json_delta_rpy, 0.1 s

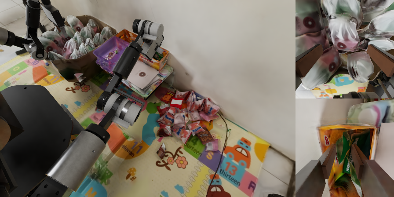R 782 -131 310, 53 0 -85, -84 -9 -53, 25. L 481 470 312, -4 -1 -100, 0 -100 1, 74. Camera 249 -546 916, 37 35 -86, 69 -72 0

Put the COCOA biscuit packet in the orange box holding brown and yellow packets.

{"right": {"grip": 0.32}}
